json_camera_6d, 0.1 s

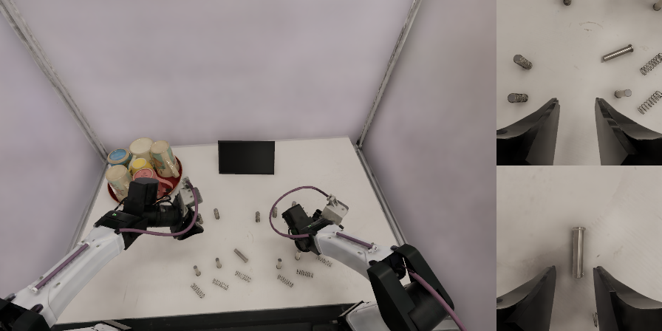R 249 228 861, 60 -2 80, 70 51 -51, 38. L -147 172 777, 78 11 61, 40 66 -63, 36. Camera 859, -3 -66 -75
{"right": {"position": [0.249, 0.228, 0.861], "rotation": [0.398, -0.862, -0.315, 0.696, 0.507, -0.508], "gripper": 0.038}, "left": {"position": [-0.147, 0.172, 0.777], "rotation": [0.478, -0.739, -0.475, 0.401, 0.665, -0.630], "gripper": 0.036}}

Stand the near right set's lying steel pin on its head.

{"right": {"position": [0.253, 0.227, 0.860], "rotation": [0.376, -0.843, -0.385, 0.672, 0.534, -0.512], "gripper": 0.038}, "left": {"position": [-0.147, 0.172, 0.777], "rotation": [0.478, -0.739, -0.475, 0.401, 0.665, -0.630], "gripper": 0.037}}
